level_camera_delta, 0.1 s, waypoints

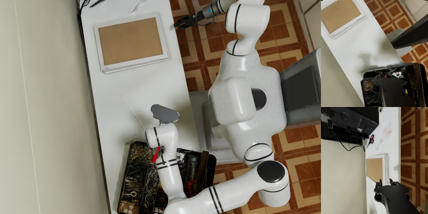R 86 1211 580, -83 53 -18, 52 85 11, 36. L -4 1103 37, -1 100 0, 93 1 -36, 22. Camera 1301, 0 99 15, 100 0 0

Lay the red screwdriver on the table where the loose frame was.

R500499501500500500501 L493496487501498500504
